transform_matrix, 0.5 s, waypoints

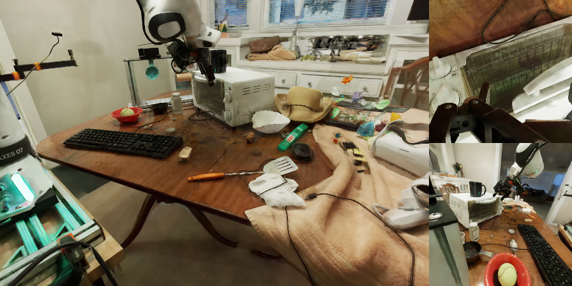R 680 -3 199, 46 19 -87, 38 84 39, 89. Camera 2 -665 378, 65 61 -45, 67 -74 -4
matrix: -0.802 0.380 0.461 0.680 0.508 0.839 0.192 -0.003 -0.313 0.389 -0.867 0.199; gripper: 0.089

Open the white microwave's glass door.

matrix: -0.794 0.369 0.483 0.693 0.505 0.842 0.188 -0.010 -0.338 0.393 -0.855 0.200; gripper: 0.088
